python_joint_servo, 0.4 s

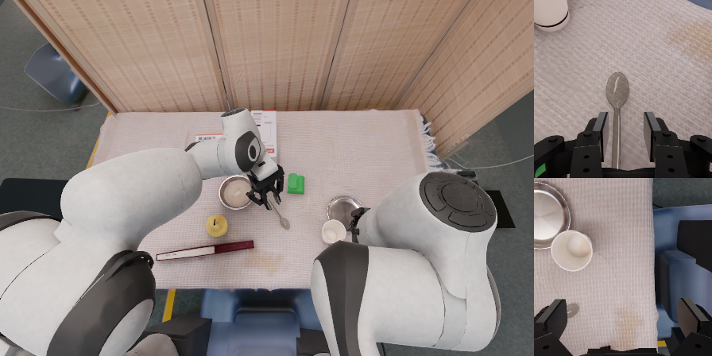R joints 0 -40 0 -153 0 112 44, 326 -249 307, -3 0 -100, -100 -2 3, 85. L joints -20 32 -2 -105 -31 115 92, 488 -56 100, -44 -35 -83, -64 77 1, 28. Camera 242 -72 862, 40 5 -92, 9 -100 -2
right.servo_j([-0.003, -0.702, 0.006, -2.675, 0.002, 1.948, 0.769])
right.gripper.move(0.085)
left.servo_j([-0.350, 0.553, -0.030, -1.833, -0.546, 2.000, 1.608])
left.gripper.move(0.028)

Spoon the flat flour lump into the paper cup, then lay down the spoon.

left.servo_j([-0.338, 0.685, -0.042, -1.755, -0.573, 2.026, 1.666])
